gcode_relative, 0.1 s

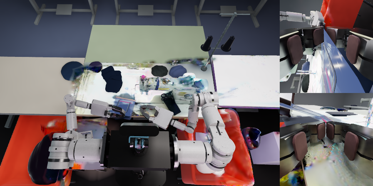R 429 4 20, 47 87 -13, 88 -47 0, 17. L 350 137 59, -15 -97 -21, -27 25 -93, 14. Camera -129 -10 1393, 46 2 -89, 2 -100 -1

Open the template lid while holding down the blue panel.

T2 G91 G1 X1.1 Y-4.5 Z0.2 A0.1 B0.2 C1.4 S13.0
